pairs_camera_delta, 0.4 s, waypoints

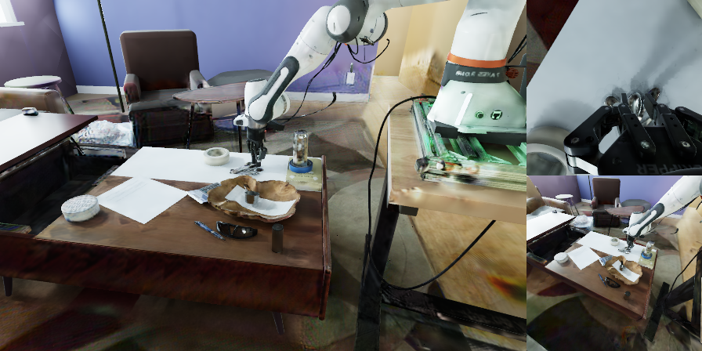R -30 -55 1329, -1 88 48, 51 42 -76, 31. Camera 621, 0 -87 -48

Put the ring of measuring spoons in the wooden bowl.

position x=-1 y=+4 z=+3 rotation rx=+1.2 ry=-0.4 rz=-0.4 grip=-1
